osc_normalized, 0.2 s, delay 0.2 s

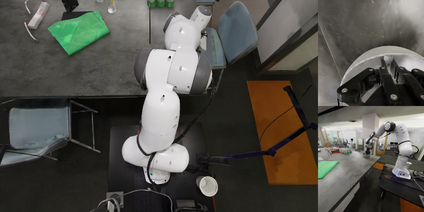R 608 -184 35, 4 21 -98, -99 17 0, 16. Camera -14 -14 903, 31 -2 -95, -6 -100 0

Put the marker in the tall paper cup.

[-0.040, -0.020, 0.231, -0.019, 0.006, -0.054, 1.00]
